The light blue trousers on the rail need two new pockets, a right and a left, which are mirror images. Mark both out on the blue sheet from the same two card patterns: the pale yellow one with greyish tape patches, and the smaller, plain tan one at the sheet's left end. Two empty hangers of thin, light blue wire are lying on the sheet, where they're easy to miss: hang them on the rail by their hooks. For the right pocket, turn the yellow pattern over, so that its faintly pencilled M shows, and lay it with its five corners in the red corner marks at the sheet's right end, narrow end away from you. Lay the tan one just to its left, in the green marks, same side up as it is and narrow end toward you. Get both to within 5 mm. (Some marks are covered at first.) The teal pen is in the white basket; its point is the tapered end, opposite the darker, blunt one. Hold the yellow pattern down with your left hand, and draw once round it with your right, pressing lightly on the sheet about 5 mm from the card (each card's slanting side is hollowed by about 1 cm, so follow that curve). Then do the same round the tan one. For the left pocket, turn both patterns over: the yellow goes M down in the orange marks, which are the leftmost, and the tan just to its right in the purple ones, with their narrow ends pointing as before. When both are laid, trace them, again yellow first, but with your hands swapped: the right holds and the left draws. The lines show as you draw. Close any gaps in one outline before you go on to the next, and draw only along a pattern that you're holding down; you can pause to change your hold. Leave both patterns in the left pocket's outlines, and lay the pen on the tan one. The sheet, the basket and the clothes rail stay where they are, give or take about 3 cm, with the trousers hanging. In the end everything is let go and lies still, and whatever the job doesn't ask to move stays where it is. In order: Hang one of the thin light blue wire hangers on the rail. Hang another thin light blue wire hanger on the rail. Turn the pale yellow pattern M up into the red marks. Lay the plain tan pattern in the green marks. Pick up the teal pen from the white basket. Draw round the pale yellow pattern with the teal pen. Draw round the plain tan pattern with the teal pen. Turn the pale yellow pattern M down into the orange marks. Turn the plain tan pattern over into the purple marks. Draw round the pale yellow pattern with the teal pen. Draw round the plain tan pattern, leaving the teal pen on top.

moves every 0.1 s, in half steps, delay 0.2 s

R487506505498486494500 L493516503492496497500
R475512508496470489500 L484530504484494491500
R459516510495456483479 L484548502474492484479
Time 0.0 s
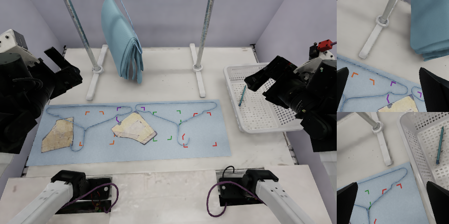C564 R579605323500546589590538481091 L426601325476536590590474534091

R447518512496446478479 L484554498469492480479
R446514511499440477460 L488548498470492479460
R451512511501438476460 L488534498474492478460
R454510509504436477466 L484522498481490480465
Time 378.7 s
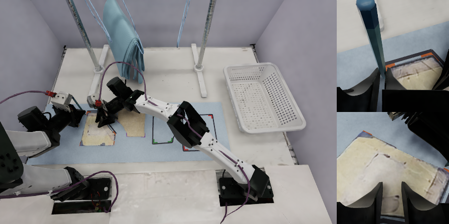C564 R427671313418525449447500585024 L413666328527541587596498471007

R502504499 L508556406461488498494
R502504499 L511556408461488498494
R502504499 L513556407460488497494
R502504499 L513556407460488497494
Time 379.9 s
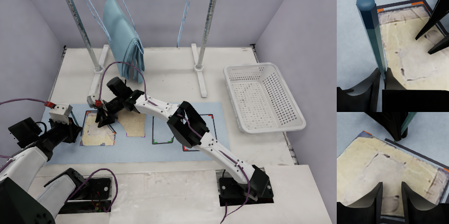C564 R427671313418525449447500585024 L413667308517560578598498481007

R502504499 L512542416467488498494
R502504499 L512542416466488496494
R502504499 L512540416469488497494
R502504499 L511538418471486497494
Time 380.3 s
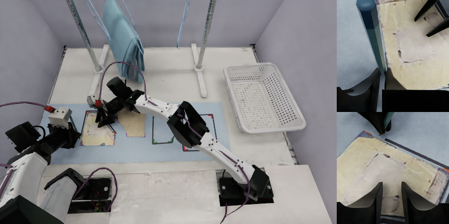C564 R427671313418525449447500585024 L413668302513565575599498485007

R502504499 L511536418471486497494
R502504499 L515534419473486496494
R502504499 L518534420473488496494
R502504499 L536524449478504494494
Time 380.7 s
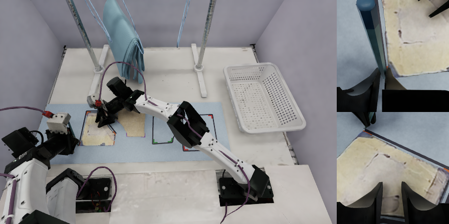C564 R427671313418525449447500585024 L413668295508570571600498490007

R502504499 L557518480484522491494
R502504499 L566520493484530491494
R502504499 L559516496484530493494
R502504499 L547514488484526498494
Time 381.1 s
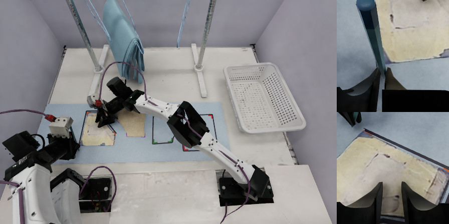C564 R427671313418525449447500585024 L417668290511574567599498487007

R502504499 L540514482483524500494
R502504499 L539514480486526501494
R502504499 L541514479486528503494
R502504499 L517492495496512506494
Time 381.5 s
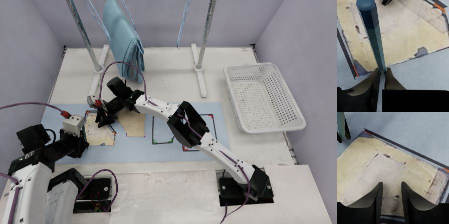C564 R427671313418525449447500585024 L426669291523575561595497469007

R502504499 L497470510504500509494
R502504499 L481462512507492508494
R502504499 L477464511506494504494
R502504499 L485482500
